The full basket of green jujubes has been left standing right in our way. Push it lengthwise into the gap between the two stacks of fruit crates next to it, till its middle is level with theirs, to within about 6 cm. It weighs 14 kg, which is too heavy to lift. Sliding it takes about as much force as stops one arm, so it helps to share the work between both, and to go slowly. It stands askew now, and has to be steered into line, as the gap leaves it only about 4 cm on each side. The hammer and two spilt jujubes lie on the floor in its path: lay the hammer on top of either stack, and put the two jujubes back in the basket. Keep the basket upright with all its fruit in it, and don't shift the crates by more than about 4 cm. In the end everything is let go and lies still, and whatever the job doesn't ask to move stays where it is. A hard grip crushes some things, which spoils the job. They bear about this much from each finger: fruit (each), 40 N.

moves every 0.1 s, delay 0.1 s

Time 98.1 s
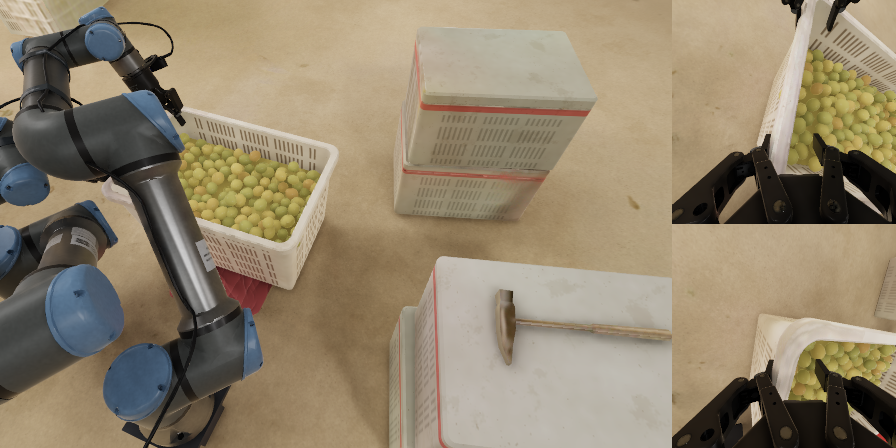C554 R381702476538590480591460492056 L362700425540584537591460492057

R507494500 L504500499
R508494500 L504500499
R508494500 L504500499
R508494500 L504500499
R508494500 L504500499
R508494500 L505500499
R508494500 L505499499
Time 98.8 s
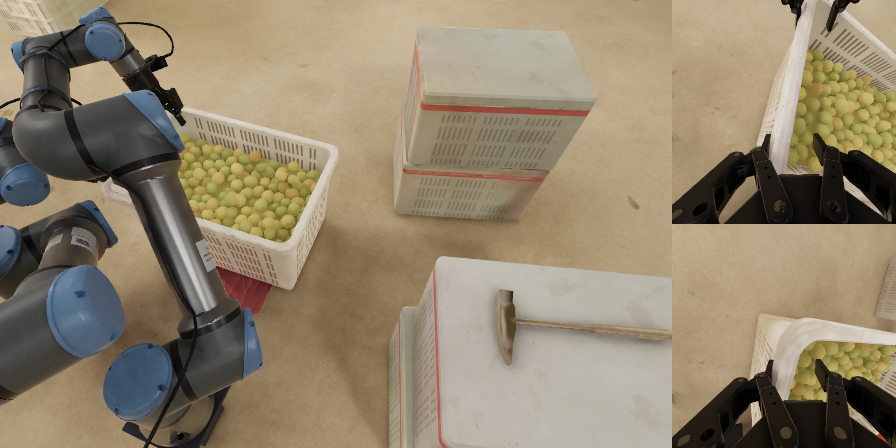C554 R381702476538591481591460492057 L362700425540584537592461492057

R508495500 L505500499
R508495500 L505500499
R508495499 L505500499
R509494499 L506499499
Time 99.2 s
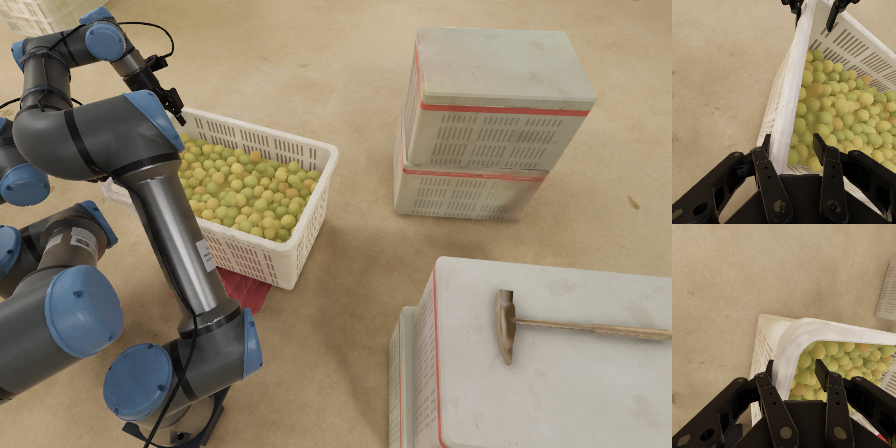C554 R381702476538591481591460492057 L362700425540584537591460492057

R500500500 L500500500500500500500
R500500500 L500500500
L497500501
L495499502
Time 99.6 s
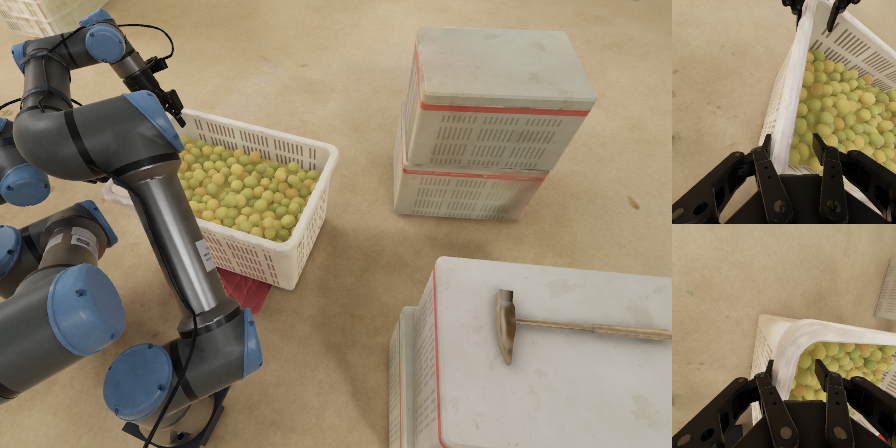C554 R380703476538590480591460492056 L362700425539584537592461492056

L494500501
L496499501
hold
hold
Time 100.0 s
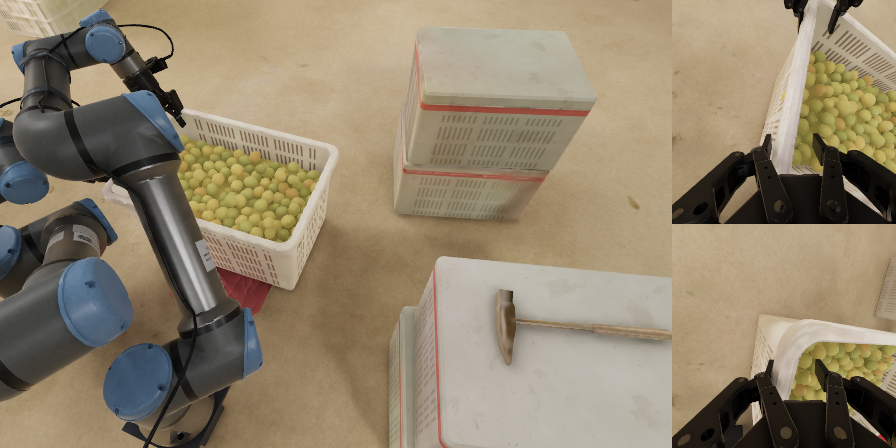C554 R380703476538590480591460492056 L360700425539584537592461492056

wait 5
R499499500499499500500 L501501499499500499500
R499498499 L503502498
R498497499 L504503497
R499499499 L505503496
R500499499 L504503497
R502499500 L503502498
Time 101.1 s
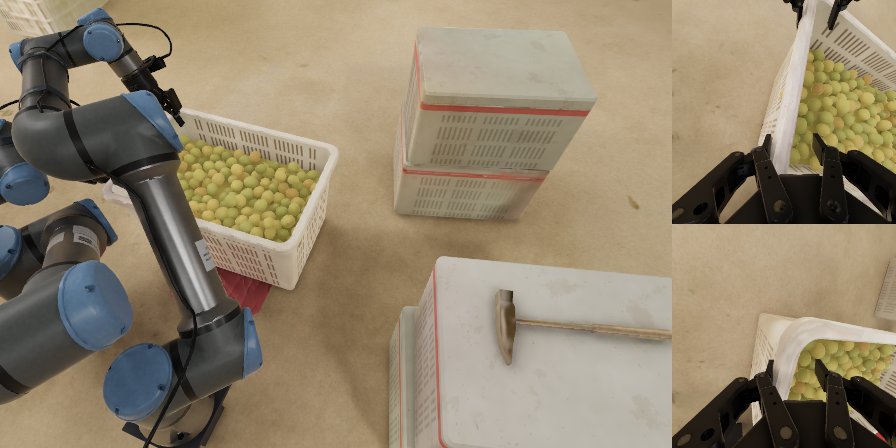C554 R380702476538590480591460493056 L361701425540584537591460492056

R503499500 L502501499
R504499500 L502501499
R506498500 L502501499
R507498500 L503501499
